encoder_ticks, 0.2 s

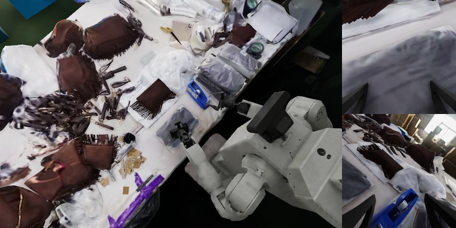R joints 41 -24 5 126 18 1 5, 375 -179 207, 91 38 -18, 41 -75 51, 75. L joints -20 10 -16 -107 -1 39 5, 446 82 39, 67 -27 -69, -38 -92 -1, 89. Camera 260 341 1421, 19 -21 -96, -75 -66 -1
2510,1778,2102,3477,2250,2063,2110,75,1822,2156,1867,833,2038,2488,2108,89

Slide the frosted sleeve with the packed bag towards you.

2523,1701,2120,3479,2345,2129,2116,70,1770,2208,1854,804,2037,2482,2141,89
